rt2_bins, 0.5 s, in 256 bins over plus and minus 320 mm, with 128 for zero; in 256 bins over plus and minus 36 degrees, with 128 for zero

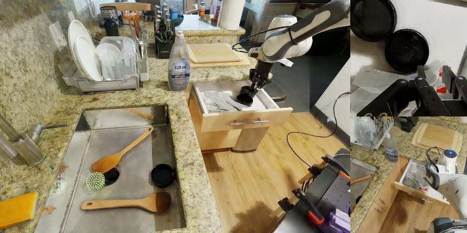R 618 -183 1, 2 0 -100, -95 32 -2, 31. Camera 263 614 504, 58 -44 -68, -59 -80 2

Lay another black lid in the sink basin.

0 128 128 128 128 128 128 165
